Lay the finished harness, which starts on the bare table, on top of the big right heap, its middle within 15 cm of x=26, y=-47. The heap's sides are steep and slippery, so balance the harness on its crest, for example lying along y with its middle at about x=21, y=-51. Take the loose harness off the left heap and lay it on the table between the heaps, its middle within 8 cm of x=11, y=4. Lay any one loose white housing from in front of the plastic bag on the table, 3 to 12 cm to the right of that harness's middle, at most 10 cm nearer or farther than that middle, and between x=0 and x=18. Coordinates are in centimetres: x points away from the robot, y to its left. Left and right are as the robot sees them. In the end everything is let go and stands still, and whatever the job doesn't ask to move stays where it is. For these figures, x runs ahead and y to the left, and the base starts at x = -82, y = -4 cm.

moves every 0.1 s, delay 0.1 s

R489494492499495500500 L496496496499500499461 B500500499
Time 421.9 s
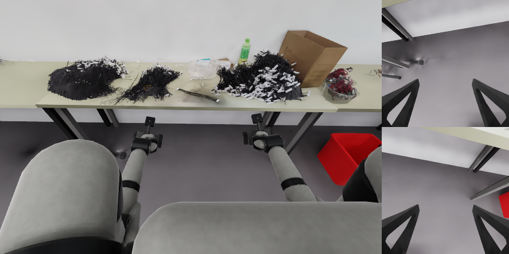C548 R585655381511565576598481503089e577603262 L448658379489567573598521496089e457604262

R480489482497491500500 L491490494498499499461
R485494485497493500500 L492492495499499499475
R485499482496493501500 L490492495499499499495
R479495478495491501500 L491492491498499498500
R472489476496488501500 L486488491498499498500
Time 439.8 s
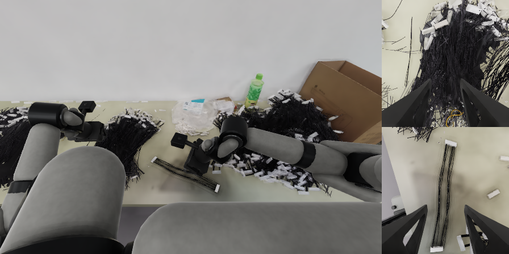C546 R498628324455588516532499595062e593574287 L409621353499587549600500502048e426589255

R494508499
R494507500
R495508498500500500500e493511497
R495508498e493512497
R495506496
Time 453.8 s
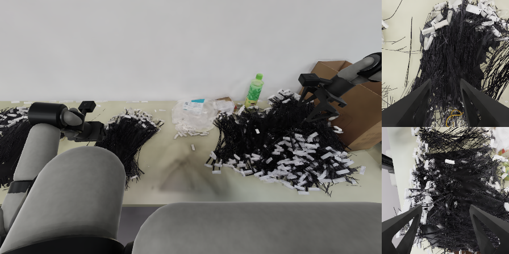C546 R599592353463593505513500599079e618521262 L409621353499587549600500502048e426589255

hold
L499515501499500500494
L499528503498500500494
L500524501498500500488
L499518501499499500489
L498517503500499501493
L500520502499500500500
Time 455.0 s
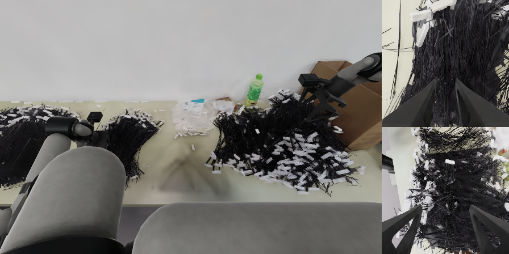C546 R599592353463593505513500599079e618521262 L408636355499588547600500502032e426589255

L500507500
L500507499
L500508498
L500509500
L501508499
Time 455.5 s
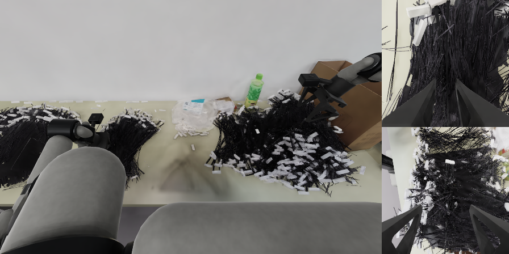C546 R599592353463593505513500599079e618521262 L408639355499588547600500502032e426590255

L500504499e497497501
L500502500e497496501
L500503499499500500494
L501502499499500500494
L501502499499500500488
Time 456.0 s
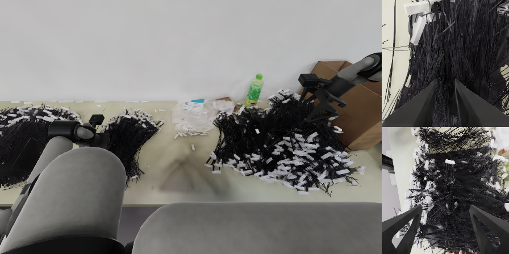C546 R599592353463593505513500599079e618521262 L408640355499588547600500502028e425589255

L501502499499500500488
L500502499499500500488
L499501499499500500490
L499501499499500500492
L500501499500500500494
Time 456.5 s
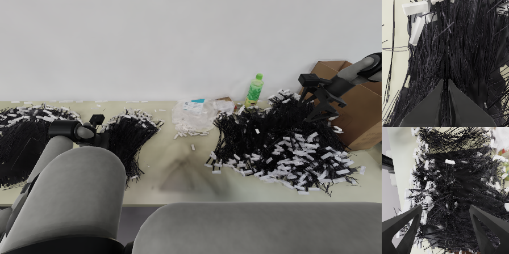C546 R599592353463593505513500599079e618521262 L409640355499588547600500502008e425589255

L500501499500499500495
L500501499500499500495
L499501499500500500504
hold
hold
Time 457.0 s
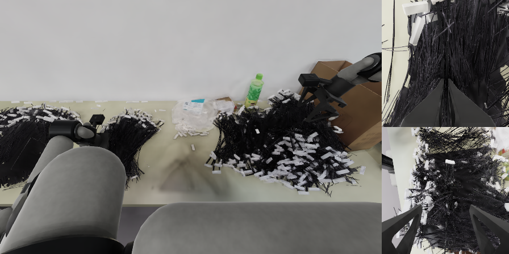C546 R599592353463593505513500599079e618521262 L409640355498588547600500502008e425588255

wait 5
L495490499499503500500
L490480499499506500500
L488468501501506501500
L491461505503505501500
L502452506506504500500
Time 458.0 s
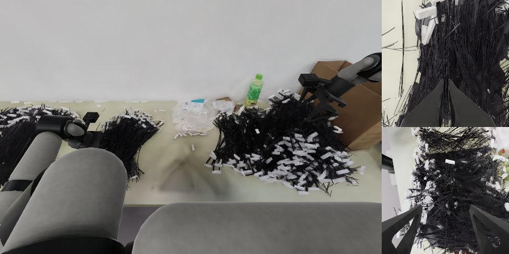C546 R599592353463593505513500599079e618521262 L405633353501589546600500497008e421584254

L509446504507502500500
L524463503505501500500
L535484502
L541494501e514517505
L539493502e515516506
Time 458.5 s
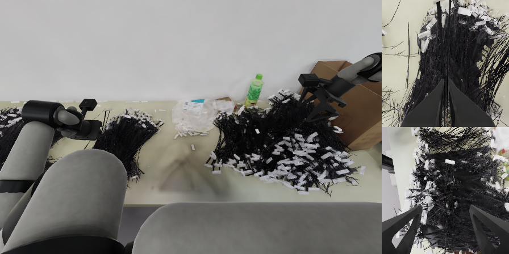C546 R599592353463593505513500599079e618521262 L413619352502587550600500495008e422586253

L538494502
L540496502
L540496503
L538495503502500500500
L539495503
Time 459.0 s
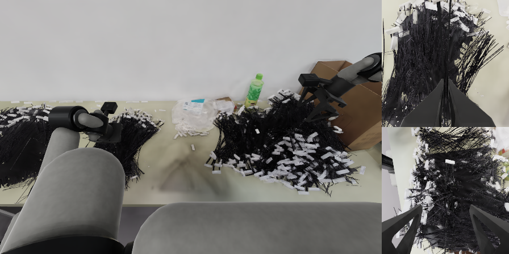C546 R599592353463593505513500599079e618520262 L431621350502587549600500496008e432595254

L538495502
L538493501
L538492500
L524490502
R500503500 L522494501501499500500
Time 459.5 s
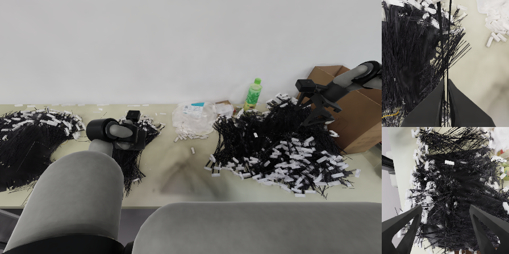C546 R596593354462593505514500599079e616520264 L447627350503587549600500495008e444602255

R500505500 L527501500500497501500
R499504499 L539504498499498499500
L532506498498496499500
L528510499496495499500
R501502501 L527515498495495499500
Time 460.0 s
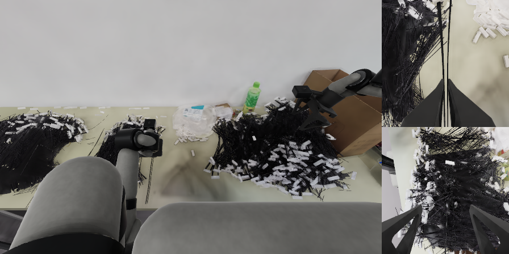C546 R596599348463593505513500599079e617522259 L461638342499589546600501501008e459608247

R500502499 L517505501498497499500
L512502503499497500500
R500502500 L511506503498496501500
R500502500 L515507503498497499500
L508507503
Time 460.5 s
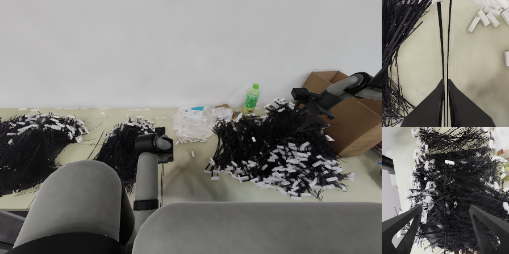C546 R600602357463593505512500599079e621524269 L473649347496592538600501508008e476611255

L504504505500499500500
L504503505e509501505
L503498506e509501505
L504497506501500499500
L502498506
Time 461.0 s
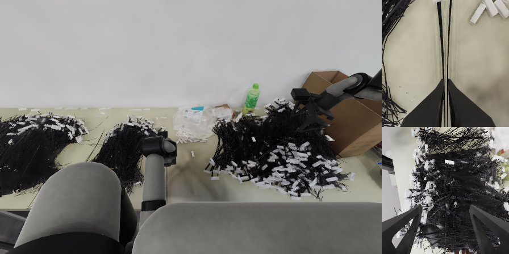C546 R600603357463593505512500599079e621524269 L474654346495594535599501510008e480611255

L501500506500500499500
L500499507
L500499508501500500500
L499496509e506501507
L499495507e507501506
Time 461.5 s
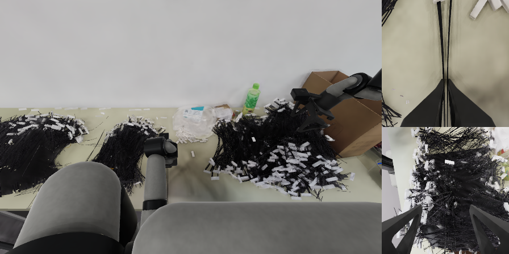C546 R600603357463593505512500599079e621524269 L475657346496594533600501510008e481611255

L501495504
L503495503
L503494504
L503495504
L502495504
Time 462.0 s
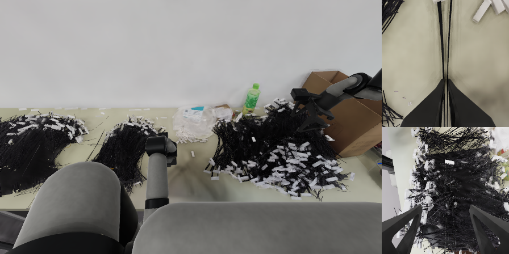C546 R600603357463593505512500599079e621524269 L474657347495594533599501510008e482611256

L500495503
L500496502
L500497502
L500497502
L500497502
L500498501
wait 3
L500499500500500500526
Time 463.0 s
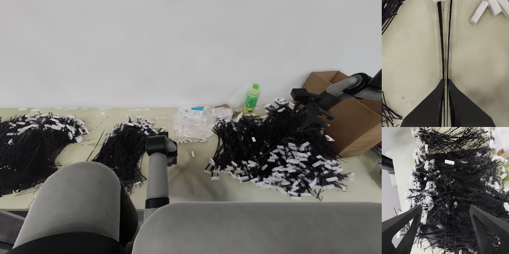C546 R600603357463593505512500599079e621524269 L475657347496594534600501510008e482611256

L500499500500500500526
L500499500500500500517
hold
hold
hold
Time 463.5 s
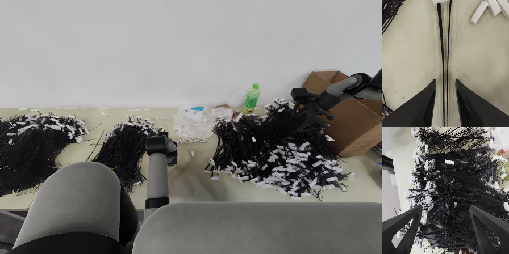C546 R600603357463593505512500599079e621524269 L475657347496594534600501510032e481610257

hold
L500484504501505500500
L500470509502509500500
L495466519503514503500
R500498499 L499471523501517502500
R500497501 L501487529500518503500
L502499531501517503500
